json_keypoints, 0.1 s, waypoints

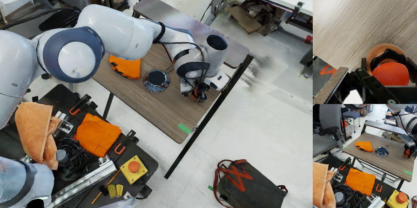R 703 -202 35, 1 -1 -100, 74 67 0, 61. Camera 224 -349 850, 35 29 -89, 65 -76 1
{"arm": {"points": [701.5, -201.4, 154.7, 673.0, -229.5, 34.6, 733.2, -175.1, 35.0]}}

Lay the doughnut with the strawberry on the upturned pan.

{"arm": {"points": [694.1, -179.3, 174.3, 678.1, -193.3, 54.4, 709.2, -165.4, 54.2]}}
